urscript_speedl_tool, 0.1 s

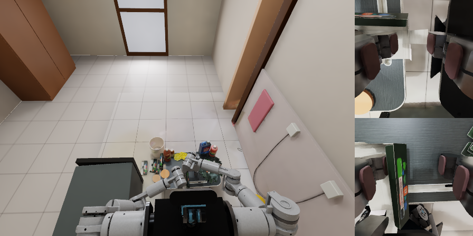R 151 1533 573, 4 100 0, 100 -4 1, 101. L 89 1490 433, 19 98 1, 3 0 -100, 65. Camera 1549, 1 76 65, 100 -2 0

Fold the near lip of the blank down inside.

speedl(in_tool([0.000, 0.000, 0.000, 0.00, 0.00, 0.00]), a=5) # right
rq_move(1) # right
speedl(in_tool([0.001, 0.013, 0.007, 0.00, 0.00, 0.00]), a=5) # left
rq_move(88) # left
